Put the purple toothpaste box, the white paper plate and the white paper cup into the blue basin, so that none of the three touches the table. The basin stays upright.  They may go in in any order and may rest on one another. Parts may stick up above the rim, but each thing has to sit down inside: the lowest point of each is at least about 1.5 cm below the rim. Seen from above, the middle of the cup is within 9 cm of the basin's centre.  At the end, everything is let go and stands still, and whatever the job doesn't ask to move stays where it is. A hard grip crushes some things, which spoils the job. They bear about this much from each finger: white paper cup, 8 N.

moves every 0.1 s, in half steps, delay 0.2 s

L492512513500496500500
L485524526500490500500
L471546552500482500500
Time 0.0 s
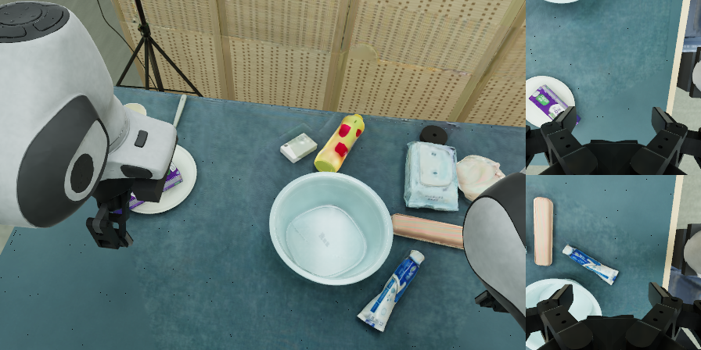C558 R575640297499600497489496401085e562551183 L452634317499600500488500401085e438551199

L458568574500476500500
L445590598498468500500
L437606613496464501500
L432614624494460501500
L431616630494460501500
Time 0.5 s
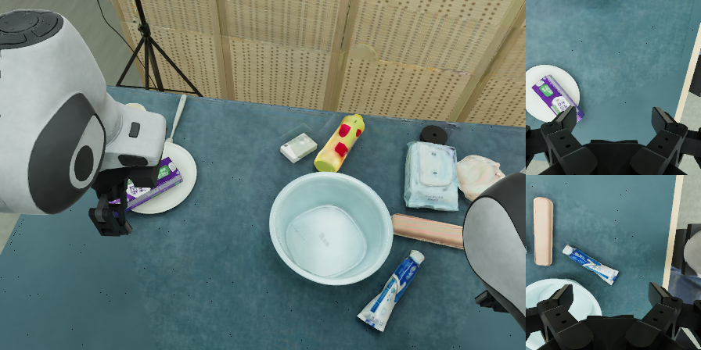C558 R575640297499600497489496401085e562551183 L447642326500600503499503400085e440547209

L429618635494458503500
L430618637496458503500
L432618636496458503500
L432616636496460501500
L438608625496462501500
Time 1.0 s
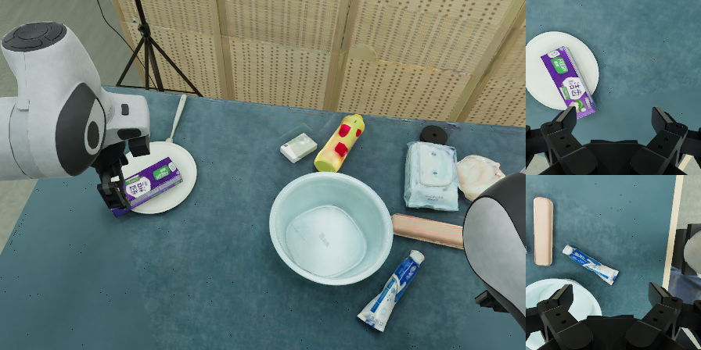C558 R575640297499600497489496401085e562551183 L435660346500600501524501403085e441544240

L445600616498464498500
L458582596500470498500
L468566579500476498500
L483544555500484498500
L491526536502490498500
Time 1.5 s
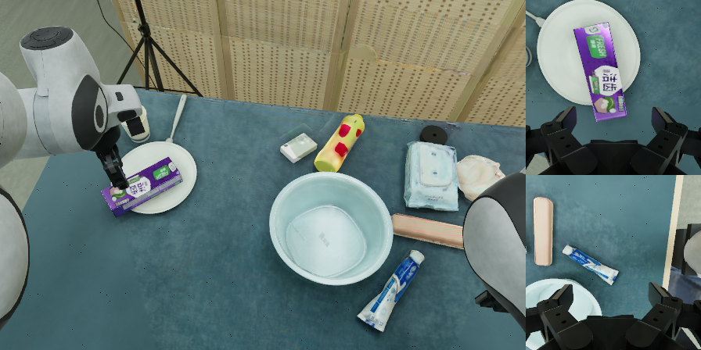C558 R575640297499600497489496401085e562551183 L424677365499600499543500410085e439549266

L497514523502492498500
L500508514502494498500
L499506510502494498500
L499508508502494498500
L499510506
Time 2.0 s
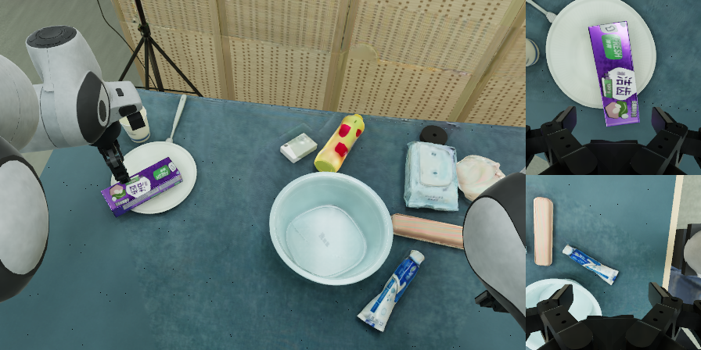C558 R575640297499600497489496401085e562551183 L422680369499600499546500411085e439553273

L499510506
L499506504
L501502504
hold
hold
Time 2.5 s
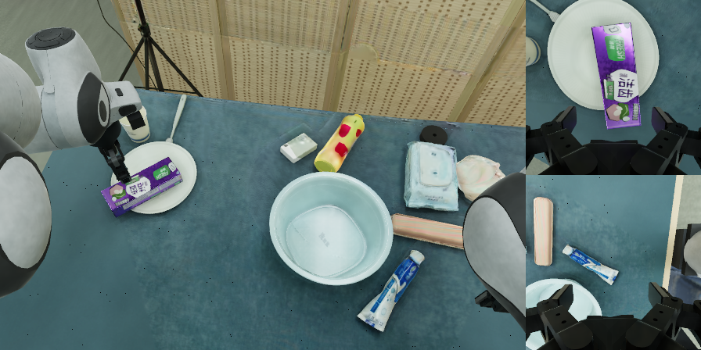C558 R575640297499600497489496401085e562551183 L422681370500600500549499413085e439553274

hold
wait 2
L508516499500496500500
L516530500500490500500
L527558502500482500500
L539580505500476500500
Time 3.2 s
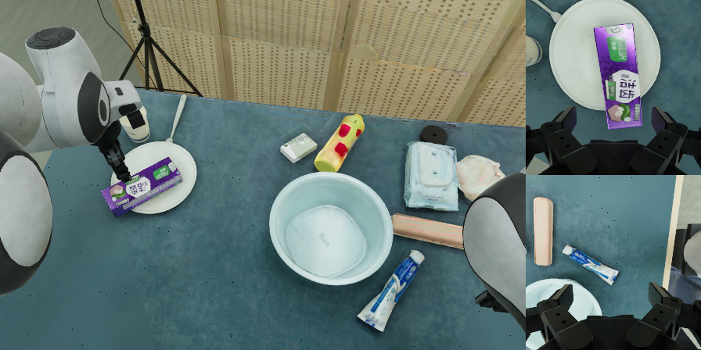C558 R575640297499600497489496401085e562551183 L422682371500600500550500413085e439554275

L537588503500480500500
L530586500498486500500
L518562500498492500500
L510548499
L506538503
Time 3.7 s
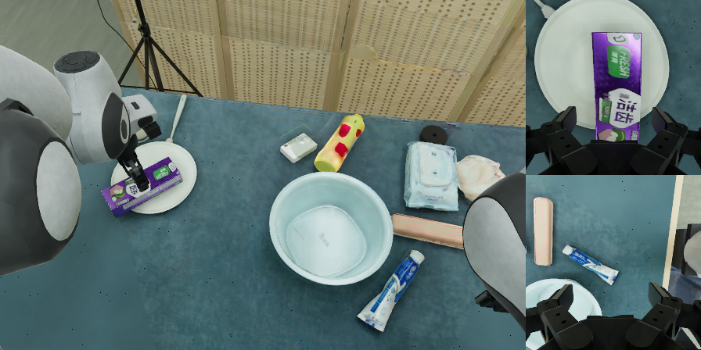C558 R575640297499600497489496401085e562551183 L427695372500600500559500420085e440558282

L505534505
L507532505
L507528505
L507526505
L507524505
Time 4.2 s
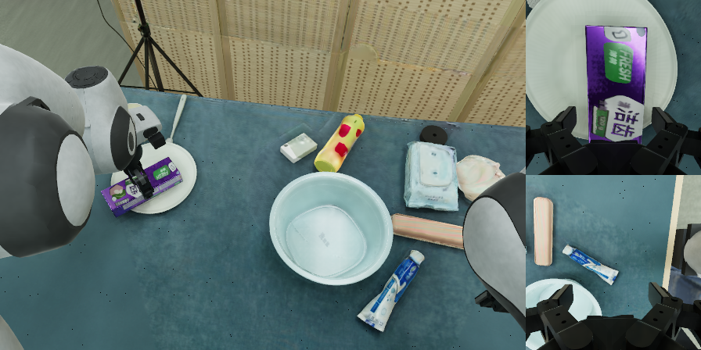C558 R575640297499600497489496401085e562551183 L427701371500600499561500421085e440561286

L509522505
L509522505
L509518505
L509512505
L509508505
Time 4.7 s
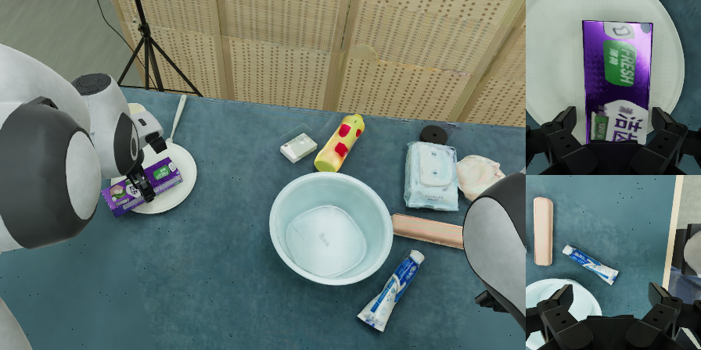C558 R575640297499600497489496401085e562551183 L427706371499600499561500421085e440563288

L509504505
L509504505
L508504503502502498460
L504502501502502500460
L500502500500500500460
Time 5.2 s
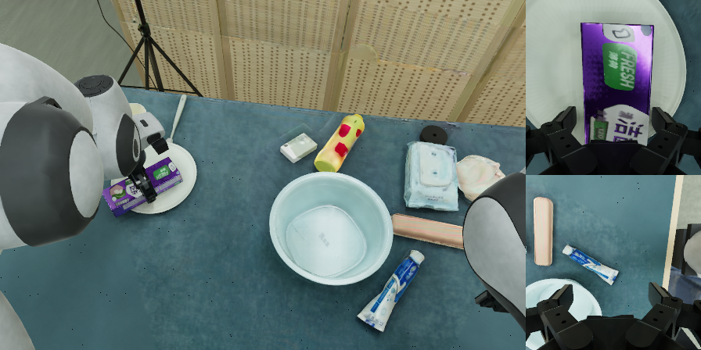C558 R575640297499600497489496401085e562551183 L428707372500600499561500421084e440564289

L498500498500500500460
L498500498500500500460
L498500498500500500460
L498500498500500500460
L498500498500500500460
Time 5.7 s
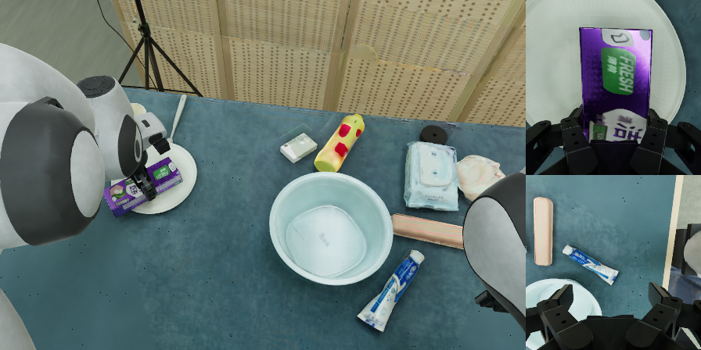C558 R575640297499600497489496401085e562551183 L428707372500600500561500421058e440564289

hold
hold
hold
hold
hold
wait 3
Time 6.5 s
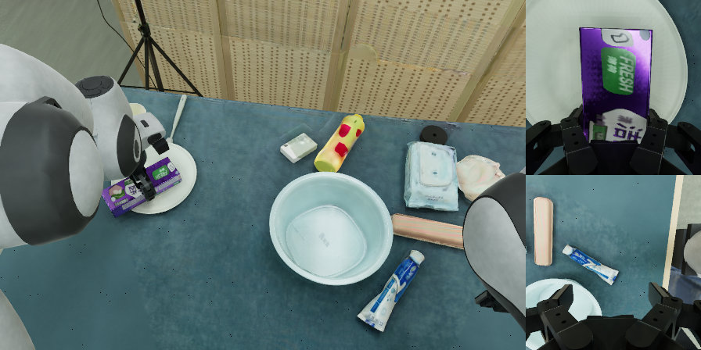C558 R575640297499600497489496401085e562551183 L428707372500600500561500421058e440564289

R481506511502496502460 L502478500
R463510523504490501460 L502456500
R427522544509482505460 L496424499
R397532560511474509460 L490396497
R369546574513468510463 L481394492498508500490
R354556584515464510472 L472404488496514501490
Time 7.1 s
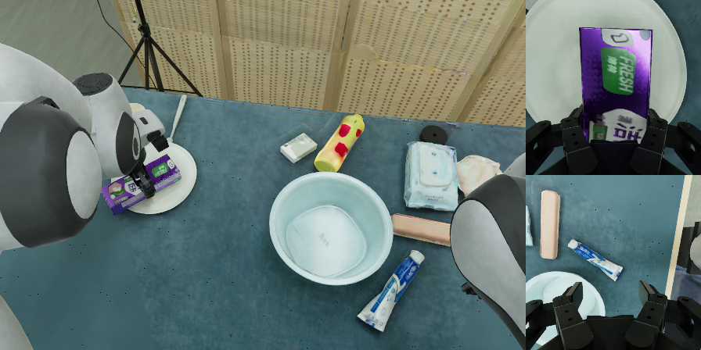C558 R570640301499600500494500400060e563550185 L428704373500600501561501421058e440563288

R347560589515460510481 L467424482496530501490
R345562593513460510490 L465444480494542503490
R343560596514458512500 L465456480494550503490
R344556602514460512500 L467460480494554503490
R343554606514460512500 L465460482494556503490
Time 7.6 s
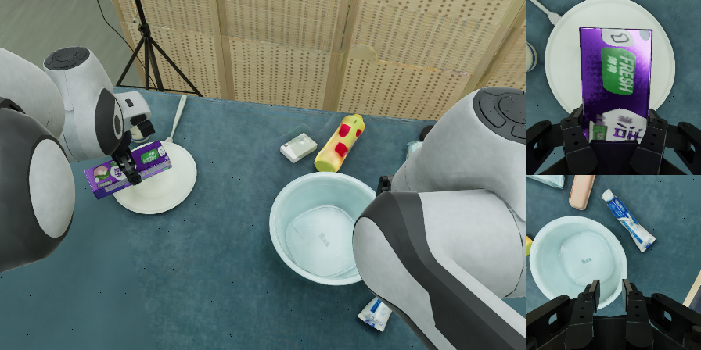C558 R543648315492599512517514402027e566546197 L424691374501600502550502413058e438558281

R341556608514460512500 L464458485494556503490
R337558611514458512500 L460458487494556503490
R337560611516458512500 L458458489494556503490
R335562611516460512500 L456460490496558503490
R335564611516460512500 L457460492496558503490
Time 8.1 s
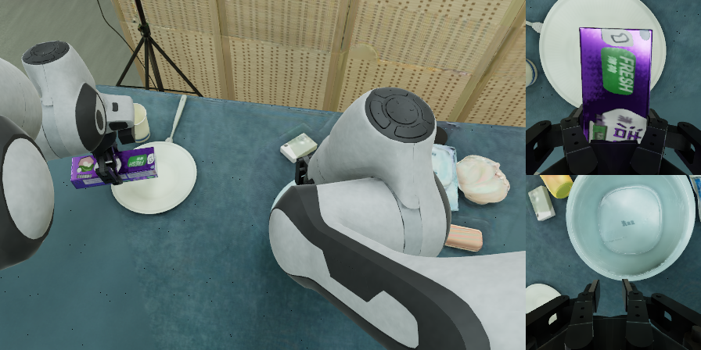C558 R515655332482596521540527412027e562543221 L417688373501600502518502402058e436556279

R339574608516460512500 L456462490494558503490
R343580608516460512500 L458462489494556503490
R352594603516460512500 L458462491494556503490
R358602600516462512500 L458460491494556503490
R365612595518464512500 L456460490494558503490
